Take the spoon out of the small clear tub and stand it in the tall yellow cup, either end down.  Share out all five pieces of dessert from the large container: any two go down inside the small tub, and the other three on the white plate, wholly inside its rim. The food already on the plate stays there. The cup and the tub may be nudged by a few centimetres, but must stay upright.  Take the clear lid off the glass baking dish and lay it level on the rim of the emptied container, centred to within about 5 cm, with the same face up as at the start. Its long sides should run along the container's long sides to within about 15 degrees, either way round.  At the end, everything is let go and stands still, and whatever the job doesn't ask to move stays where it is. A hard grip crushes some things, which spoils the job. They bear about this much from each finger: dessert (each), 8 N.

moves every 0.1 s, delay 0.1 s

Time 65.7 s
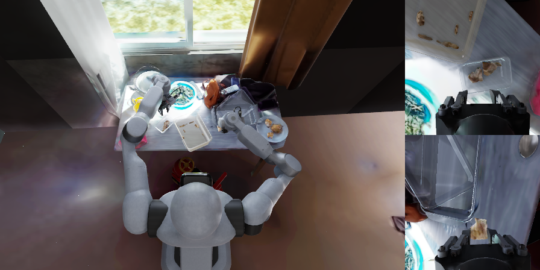C561 R542801429493590543519543412031e612750334 L445801452491600503428496431043e428710364

R534500503507503502500
R533501503507503501500
R533502503504503501500e511512476
R532503503500502501500e506513481
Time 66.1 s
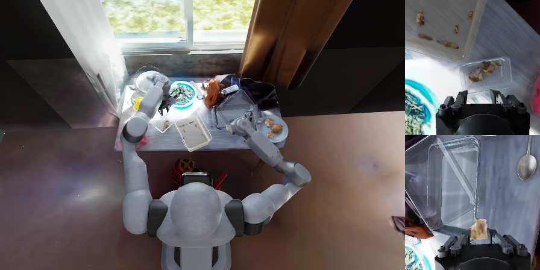C561 R555802430493587549515550415031e619751325 L445801452491600503428496431043e428710364

R534504505497502501500
R537505507495502501500
R537506507494502501500
R536506508493502500500e498502501
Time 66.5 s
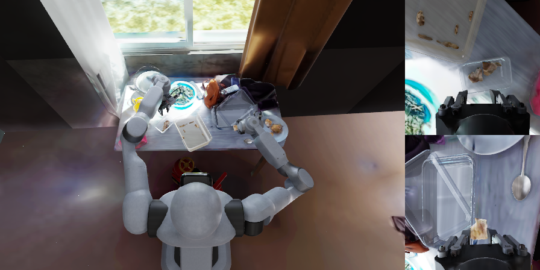C561 R569804431493590542514543411031e620753322 L445801452491600503428496431043e428710364

R536506510494502500500e495504504
R534507511494503501500
R535509508493503501500
R534507509494502501500
